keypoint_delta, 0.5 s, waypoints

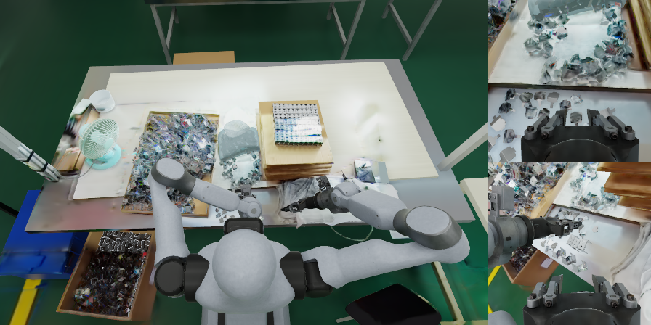R 174 1141 452, -64 76 14, 70 49 52, 46. L -8 1279 568, -7 83 56, 99 0 12, 32. Camera 1319, -1 86 52, 100 1 0

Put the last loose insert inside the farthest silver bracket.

R500500500497498498503502503 L500521499504499500495498500
